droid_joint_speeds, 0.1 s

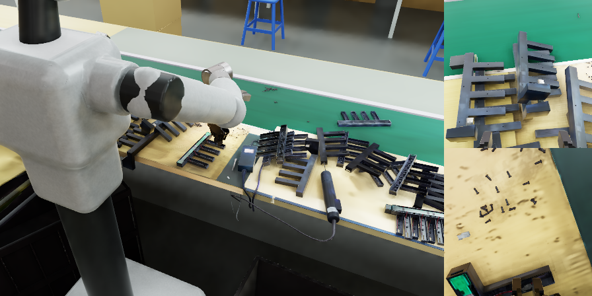R joints 58 10 -65 -40 134 38 -75, 518 -122 22, -1 0 -100, -42 -91 0, 11. L joints 8 25 6 -127 -38 58 21, 465 237 194, 81 -11 -58, -14 -99 -1, 70. Camera -500 -600 836, 73 33 -60, 41 -91 0

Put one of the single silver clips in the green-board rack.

[-0.01, 0.01, 0.00, -0.02, 0.00, 0.00, 0.00, 1.00, 0.00, 0.00, 0.00, 0.00, 0.00, 0.00, 0.00, 0.00]
